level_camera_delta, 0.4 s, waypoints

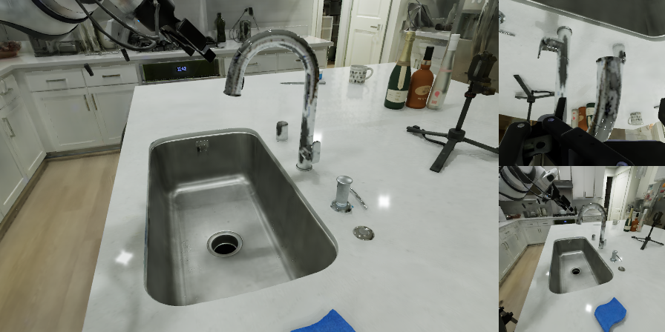R -107 124 697, 56 72 40, -58 0 81, 89. Camera 474, -1 51 86, 100 2 0

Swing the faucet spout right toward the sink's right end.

R576509553501502497500
